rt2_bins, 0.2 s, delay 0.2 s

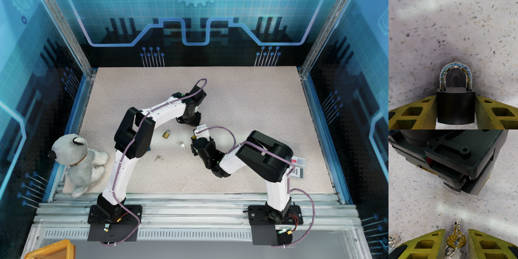R 325 -12 33, 85 28 -45, 32 -95 0, 16. L 414 18 17, 28 -8 -96, -30 -95 0, 31. Camera -177 -7 949, 51 1 -86, 0 -100 -1

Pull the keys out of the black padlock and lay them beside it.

0 128 128 128 128 128 128 255 128 128 128 128 128 128 255
